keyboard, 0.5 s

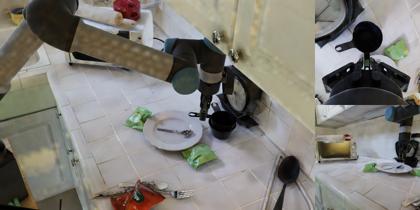R 154 826 988, -7 100 1, -19 0 -98, 22. Camera 903, -1 62 78, 100 1 0

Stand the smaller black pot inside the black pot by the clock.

> f1 x22
